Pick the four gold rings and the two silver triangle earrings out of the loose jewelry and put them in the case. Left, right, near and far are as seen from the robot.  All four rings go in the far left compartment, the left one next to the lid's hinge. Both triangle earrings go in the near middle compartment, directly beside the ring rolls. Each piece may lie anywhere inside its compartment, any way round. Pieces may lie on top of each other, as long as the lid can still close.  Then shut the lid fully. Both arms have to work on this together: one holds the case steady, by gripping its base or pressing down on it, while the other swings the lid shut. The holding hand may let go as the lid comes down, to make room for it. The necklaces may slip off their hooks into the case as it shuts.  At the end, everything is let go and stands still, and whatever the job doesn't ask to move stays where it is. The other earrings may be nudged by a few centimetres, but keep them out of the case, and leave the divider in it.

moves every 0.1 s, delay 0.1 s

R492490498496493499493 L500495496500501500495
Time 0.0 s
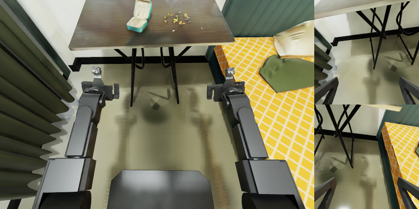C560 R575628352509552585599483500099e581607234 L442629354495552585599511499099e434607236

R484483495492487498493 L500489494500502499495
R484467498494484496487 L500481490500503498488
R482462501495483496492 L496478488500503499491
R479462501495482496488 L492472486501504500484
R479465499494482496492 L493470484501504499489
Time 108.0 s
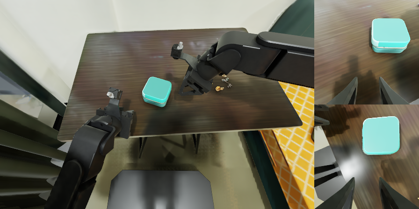C560 R520592318456590506536512593039e615537291 L476606306524562575595500469035e428604206

hold
hold
hold
hold
hold
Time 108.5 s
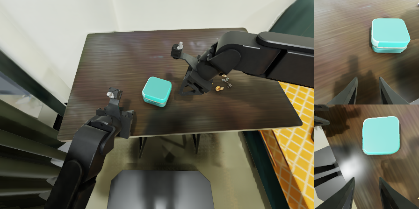C560 R520592318456590506536512593039e615537291 L476606306524562575595500469035e428604206

done
